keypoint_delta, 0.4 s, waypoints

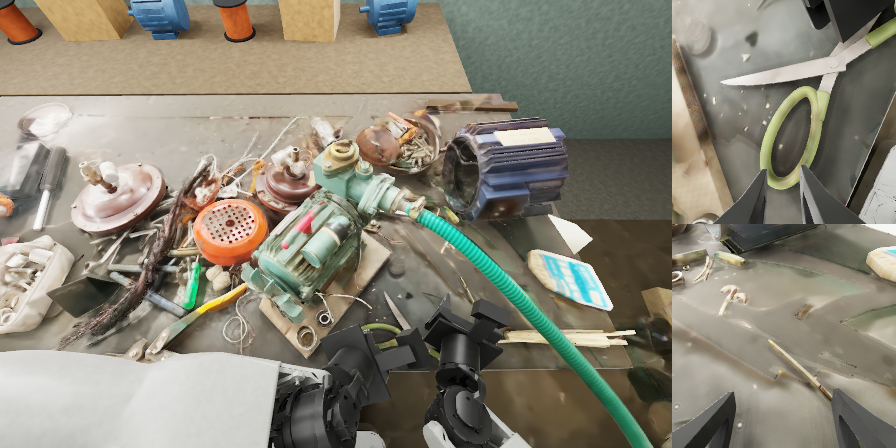R 232 534 124, 39 44 81, 89 5 -46, 59. L 49 505 58, 35 83 44, 40 30 -87, 20. Camera 556, -1 87 50, 100 1 0

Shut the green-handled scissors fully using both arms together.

R515509505507494503511496493 L499502497499499504502501496
